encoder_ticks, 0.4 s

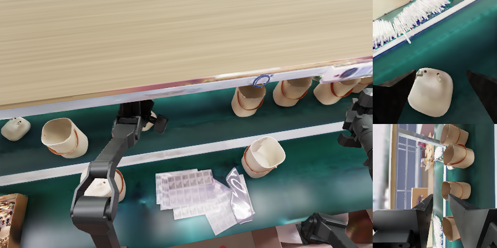R joints -22 54 52 -18 0 80, 314 -440 293, 86 -37 -34, -38 -3 -93, 25. L joints -12 117 77 -3 8 20, 527 174 77, 69 -28 -66, -51 -84 -18, 85. Camera 55 101 822, 46 -8 -88, -17 -99 0
1793,2667,2642,1846,2053,2961,25,1913,3376,2930,2018,2136,2280,85

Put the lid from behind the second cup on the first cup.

1793,2667,2642,1846,2053,2961,25,1911,3381,2933,2020,2136,2279,84
